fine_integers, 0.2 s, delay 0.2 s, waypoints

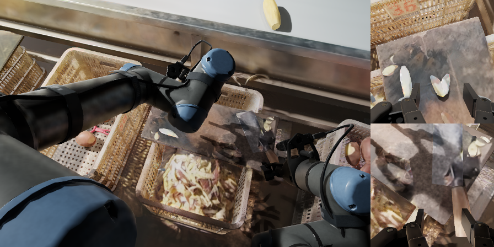R 451 -175 362, 41 27 -87, 57 -82 1, 48. L 545 155 369, 9 38 -92, 97 -25 -1, 56. Camera 152 -1 1053, 44 15 -88, 30 -95 -1
45056,-17458,36246,-27754,-8762,-7312,4831,54497,15496,36875,-22632,-17454,-4482,5575

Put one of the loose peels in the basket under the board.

46960,-21090,35520,-27803,-9615,-6172,4826,54657,14132,33858,-21726,-18075,-4771,5632
